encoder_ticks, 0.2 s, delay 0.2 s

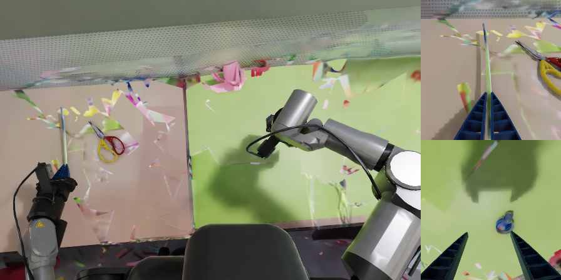R joints -82 -60 83 -93 103 -73 10, 440 -220 91, 13 -12 -98, 68 74 0, 67. L joints 22 38 20 -90 -93 -23 -43, 339 547 28, 85 12 -52, 13 -99 -1, 6. Camera 152 0 1023, 28 2 -96, 0 -100 -2
1113,1369,2989,984,3216,1213,2167,67,2299,2483,2272,1028,988,1784,1562,6

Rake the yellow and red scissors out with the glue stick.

1113,1369,2989,984,3216,1213,2167,68,2274,2461,2245,1052,934,1826,1518,0
